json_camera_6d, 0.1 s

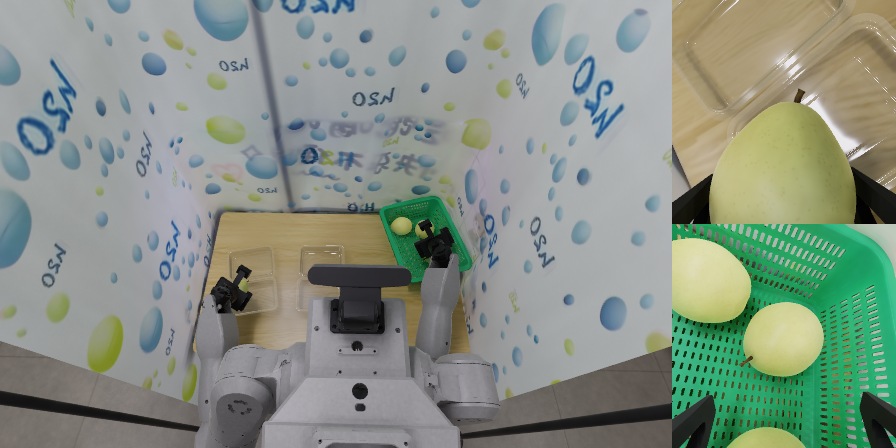R 364 51 1418, 1 -30 95, 87 -46 -16, 89. L -350 239 1299, 1 7 100, 86 51 -4, 75. Camera 1343, -1 -53 -85
{"right": {"position": [0.364, 0.051, 1.418], "rotation": [-0.488, -0.834, -0.257, 0.873, -0.462, -0.158], "gripper": 0.089}, "left": {"position": [-0.350, 0.239, 1.299], "rotation": [0.516, -0.855, 0.049, 0.857, 0.514, -0.045], "gripper": 0.075}}

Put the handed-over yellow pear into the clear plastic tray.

{"right": {"position": [0.364, 0.051, 1.418], "rotation": [-0.488, -0.834, -0.257, 0.873, -0.462, -0.158], "gripper": 0.090}, "left": {"position": [-0.350, 0.241, 1.301], "rotation": [0.515, -0.856, 0.051, 0.857, 0.513, -0.048], "gripper": 0.069}}
